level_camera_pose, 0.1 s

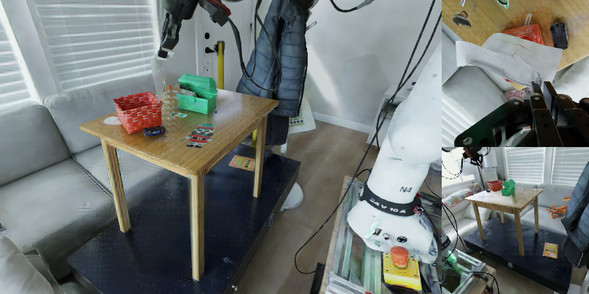R -154 117 687, -44 85 29, 15 38 -91, 9. Camera 369, 0 52 86, 100 0 0
R462529422456585529515538409009

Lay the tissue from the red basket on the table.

R463530421456585529515539409000
